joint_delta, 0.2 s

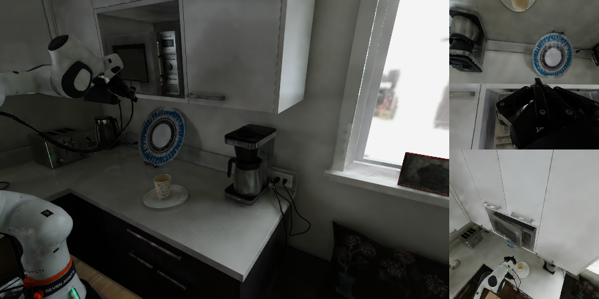R joints 4 -47 6 -137 6 144 0, 473 93 523, 79 12 -60, -13 99 2, 1. Camera -192 -744 676, 80 47 -36, 51 -86 0

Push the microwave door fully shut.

R444521548497476653544499
